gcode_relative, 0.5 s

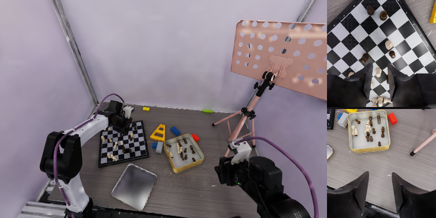R 183 -239 266, 80 29 -52, 34 -94 0, 45. L 427 238 98, 51 -18 -84, -33 -94 1, 29. Camera -89 -22 828, 71 5 -71, 9 -100 3

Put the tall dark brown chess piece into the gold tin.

T1 G91 G1 X0.0 Y0.0 Z0.0 A0.0 B0.0 C0.0 S45.2
T2 G91 G1 X-1.1 Y14.7 Z-1.1 A0.1 B0.2 C0.9 S29.3
